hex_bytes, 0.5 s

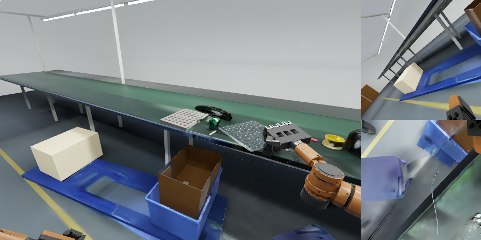R 439 483 726, 0 98 18, -56 14 -82, 20, tips -97 -81 141, -86 -99 138, -61 -115 140, -37 -90 43, -19 -109 34. L -498 783 492, -27 38 88, 96 7 26, 151, tips -94 46 167, -183 208 115, -159 231 111, -37 91 42, -18 109 35. Base. Camera 491, 0 40 92, 100 1 0

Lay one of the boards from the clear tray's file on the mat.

7FC7B77967D48539E5CCA8018218267AD77C8577A176A8478008008008008008008008008008008008000008008008008008008008008008008008008008008008008018007FC
